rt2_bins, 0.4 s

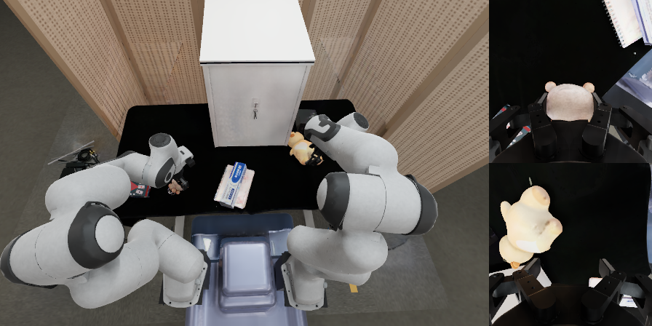R 464 -287 179, 16 29 -94, -96 29 -7, 85. L 327 301 132, 0 2 -100, -69 -72 -1, 58. Camera -146 19 1122, 51 -1 -86, 2 -100 2

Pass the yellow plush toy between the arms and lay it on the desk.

0 134 105 128 135 130 102 1 132 92 128 128 128 154 201
